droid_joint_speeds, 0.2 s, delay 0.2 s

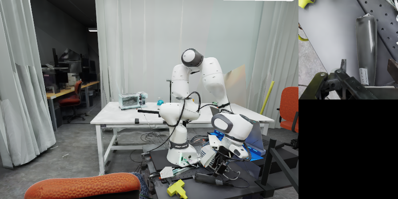R joints 67 -17 69 -168 14 142 -28, -210 -131 92, 15 31 -94, 85 -52 -3, 70. Camera -811 379 665, 95 -22 -22, -22 -98 0

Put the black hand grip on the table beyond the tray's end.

[-0.35, 0.55, -0.09, -0.03, -1.32, 0.11, 0.92, 0.23]
